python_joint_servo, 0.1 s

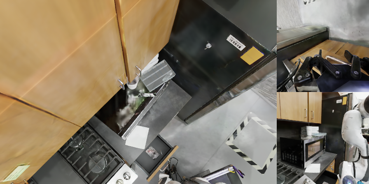R joints 45 22 5 -158 -78 137 106, 240 125 -91, 38 -53 -76, -23 74 -63, 74. Camera 437 300 1589, 26 -10 -96, -37 -93 0
arm.servo_j([0.781, 0.377, 0.089, -2.759, -1.363, 2.392, 1.845])
arm.gripper.move(0.074)

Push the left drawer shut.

arm.servo_j([0.776, 0.398, 0.056, -2.713, -1.445, 2.406, 1.905])
